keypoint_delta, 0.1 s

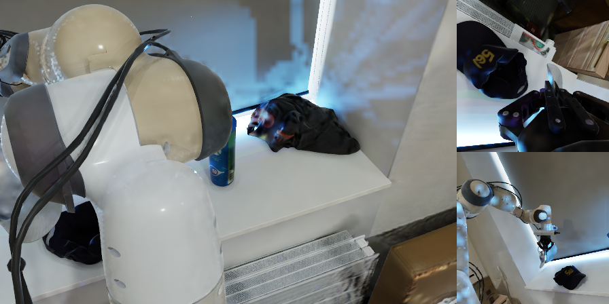R -369 682 652, -25 90 -36, -62 -43 -66, 6. Camera 907, 0 66 75, 100 0 0

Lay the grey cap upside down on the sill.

R475527514479486476490487484
